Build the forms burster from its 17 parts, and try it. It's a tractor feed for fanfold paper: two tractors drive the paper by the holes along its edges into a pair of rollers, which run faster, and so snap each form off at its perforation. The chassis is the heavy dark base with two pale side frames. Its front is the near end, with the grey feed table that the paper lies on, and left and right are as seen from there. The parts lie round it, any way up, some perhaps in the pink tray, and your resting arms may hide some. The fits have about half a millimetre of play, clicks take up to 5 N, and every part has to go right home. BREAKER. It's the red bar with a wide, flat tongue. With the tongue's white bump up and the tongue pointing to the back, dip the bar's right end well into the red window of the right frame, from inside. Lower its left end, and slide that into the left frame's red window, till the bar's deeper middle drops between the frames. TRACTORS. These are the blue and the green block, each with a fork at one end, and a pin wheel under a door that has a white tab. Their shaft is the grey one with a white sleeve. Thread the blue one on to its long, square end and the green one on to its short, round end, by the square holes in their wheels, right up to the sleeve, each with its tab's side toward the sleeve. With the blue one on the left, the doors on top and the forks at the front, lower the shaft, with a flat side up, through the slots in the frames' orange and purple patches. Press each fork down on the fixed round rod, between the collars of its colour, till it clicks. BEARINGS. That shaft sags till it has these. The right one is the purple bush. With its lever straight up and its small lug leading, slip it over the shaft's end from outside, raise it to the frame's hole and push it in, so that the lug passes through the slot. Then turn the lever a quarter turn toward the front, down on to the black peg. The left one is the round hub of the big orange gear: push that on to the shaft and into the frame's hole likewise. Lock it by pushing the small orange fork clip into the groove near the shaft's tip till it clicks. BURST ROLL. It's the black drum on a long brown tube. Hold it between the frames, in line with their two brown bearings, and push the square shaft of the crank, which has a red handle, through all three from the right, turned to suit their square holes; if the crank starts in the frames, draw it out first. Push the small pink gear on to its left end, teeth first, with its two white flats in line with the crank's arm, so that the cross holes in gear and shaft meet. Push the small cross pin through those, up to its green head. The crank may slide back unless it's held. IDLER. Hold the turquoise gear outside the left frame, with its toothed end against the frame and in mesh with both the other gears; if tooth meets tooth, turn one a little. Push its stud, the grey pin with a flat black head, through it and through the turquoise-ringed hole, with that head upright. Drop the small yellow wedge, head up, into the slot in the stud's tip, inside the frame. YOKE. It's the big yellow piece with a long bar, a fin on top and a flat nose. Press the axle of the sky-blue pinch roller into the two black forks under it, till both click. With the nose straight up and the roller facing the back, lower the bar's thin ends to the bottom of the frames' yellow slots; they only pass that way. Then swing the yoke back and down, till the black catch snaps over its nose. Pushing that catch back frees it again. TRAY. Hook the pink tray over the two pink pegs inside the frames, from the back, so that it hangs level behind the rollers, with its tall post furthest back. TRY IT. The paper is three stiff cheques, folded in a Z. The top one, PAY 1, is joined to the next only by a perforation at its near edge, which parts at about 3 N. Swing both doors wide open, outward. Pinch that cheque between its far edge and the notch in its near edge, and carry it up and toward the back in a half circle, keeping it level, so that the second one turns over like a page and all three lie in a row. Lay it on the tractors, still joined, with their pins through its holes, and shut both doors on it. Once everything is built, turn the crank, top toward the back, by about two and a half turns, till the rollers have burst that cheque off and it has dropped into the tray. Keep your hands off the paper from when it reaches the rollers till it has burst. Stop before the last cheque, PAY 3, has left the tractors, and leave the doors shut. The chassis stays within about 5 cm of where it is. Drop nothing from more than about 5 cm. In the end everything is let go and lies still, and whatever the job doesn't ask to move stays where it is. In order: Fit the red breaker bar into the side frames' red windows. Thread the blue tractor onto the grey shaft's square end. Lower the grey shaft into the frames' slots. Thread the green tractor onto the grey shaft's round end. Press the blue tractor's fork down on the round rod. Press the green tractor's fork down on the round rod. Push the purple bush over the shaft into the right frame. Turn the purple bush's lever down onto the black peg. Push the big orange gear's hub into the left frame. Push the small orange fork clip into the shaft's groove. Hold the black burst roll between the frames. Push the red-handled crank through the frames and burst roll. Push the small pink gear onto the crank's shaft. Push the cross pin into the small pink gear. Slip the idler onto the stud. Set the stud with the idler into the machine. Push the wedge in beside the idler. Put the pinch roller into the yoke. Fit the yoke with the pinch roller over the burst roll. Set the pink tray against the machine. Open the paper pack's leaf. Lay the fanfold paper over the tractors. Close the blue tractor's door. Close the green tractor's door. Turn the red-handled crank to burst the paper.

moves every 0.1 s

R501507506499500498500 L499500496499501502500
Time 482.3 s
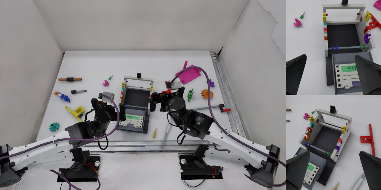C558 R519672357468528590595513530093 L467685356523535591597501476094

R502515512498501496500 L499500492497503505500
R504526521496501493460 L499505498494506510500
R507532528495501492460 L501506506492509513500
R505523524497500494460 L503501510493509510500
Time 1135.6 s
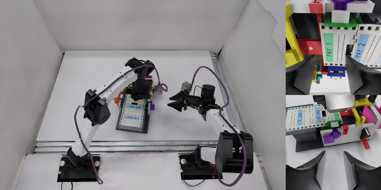C558 R533696364407518533534499594032 L492709377507600501481502402054

L466477499495502494476
L467482498495502493483
L468476496498503489500
L478472493501505486500
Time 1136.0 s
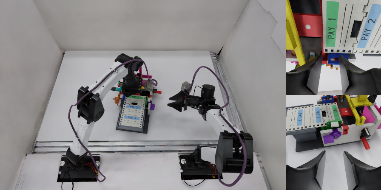C558 R533696364407518533534499594032 L479709379508600494486495401034

L483475490502507485500
L489477495503507485500
L496481498503506488500
L498487499503506489500
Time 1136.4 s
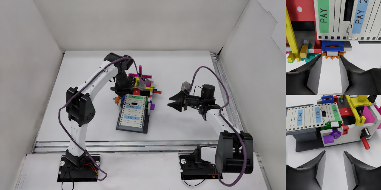C558 R533696364407518533534499594032 L473706377516599493484496401034

L500492496503505490500
L499492494503505491500
L500489496504504491500
L500486499505504490500
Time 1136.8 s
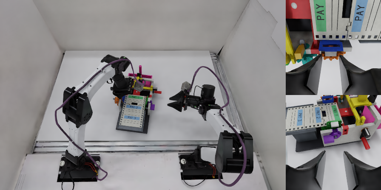C558 R533696364407518533534499594032 L471709377519598493483496402034

L500488498505504490500
L500489497504504491500
L503487497504504492500
L506486498504504493500
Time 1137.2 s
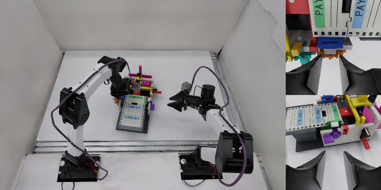C558 R533696364407518533534499594032 L469710376522597493482497402034

L507485498504504493500
L507485497503504494500
L506485496503503494500
L506485496503503494500
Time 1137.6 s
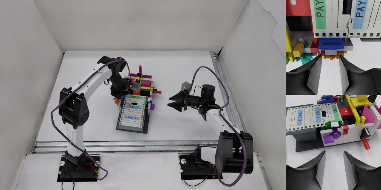C558 R533696364407518533534499594032 L470709377523597494481498402034

L505486497503503495500
L504490498502502497500
L502497499
L501502499
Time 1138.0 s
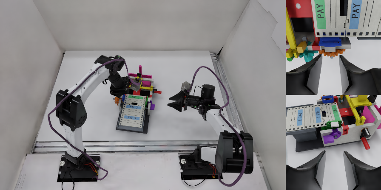C558 R533696364407518533534499594032 L471705376527596496479502402034

L500503500
L500503500
L500503500
L500503500
L500503501
L499503501
L499503501
L499503501
L500502500
L500503500
L500502500
L499502501
L499502501
hold
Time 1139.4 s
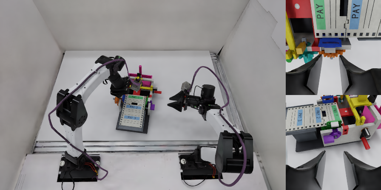C558 R533696364407518533534499594032 L471706376527596495479501402034

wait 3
L501502500
L502505500
L502508501
L502510501
L502511500
L503513499
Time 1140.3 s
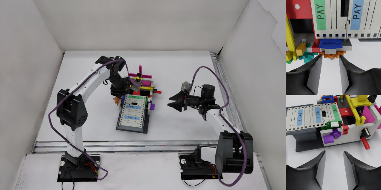C558 R533696364407518533534499594032 L471707376527596496479501402034

L503514499
L503513498
L503511498
L503508499
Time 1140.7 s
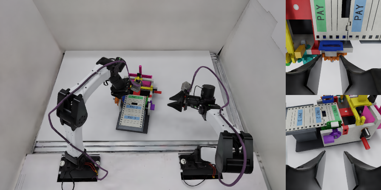C558 R533696364407518533534499594032 L471709377527596496480502402034

L503507498
L502507498
L502507497
L502506498
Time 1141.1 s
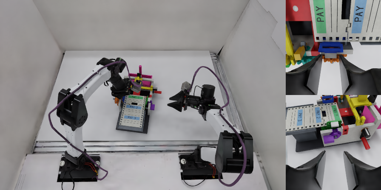C558 R533696364407518533534499594032 L472710376527596495479501402034

L501504499
hold
hold
hold
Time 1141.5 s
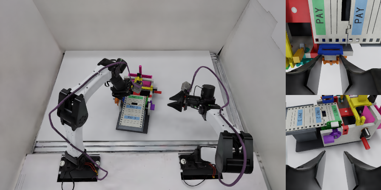C558 R533696364407518533534499594032 L472710376527596495480501402034

hold
L499500499500500500495
L499500499500500499495
L500499499500500499495
L500498500500500499495
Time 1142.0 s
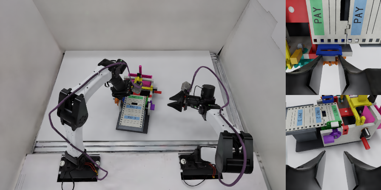C558 R533696364407518533534499594032 L472711376526596495480500402029

L500496501501500499495
L500496501501500499495
L500496501501500499495
L500496501501500499495
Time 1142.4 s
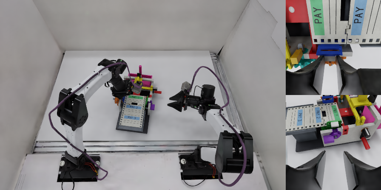C558 R533696364407518533534499594032 L472711376526596495480500402023

L501497501
L501497501
L501497500
L500497500
L500497500
L501497500
L501497500
L501497500
L501497500
L501497500
L501497500
L500497501
L501497501
L501497500
L501497500
L501498501
L500498501
L501498501
L501498500
L501498500
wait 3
L502497500
L504495500
L506495500
L509494501
